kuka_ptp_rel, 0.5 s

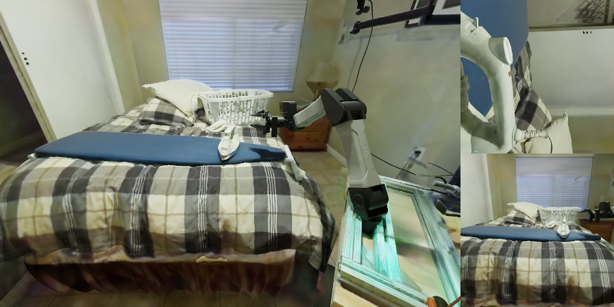R joints -41 126 87 30 -62 -96, 535 -288 289, 93 37 -8, 10 -2 100, 51. Camera 129 558 572, 48 -75 -46, -84 -54 1

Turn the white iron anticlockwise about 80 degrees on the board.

END
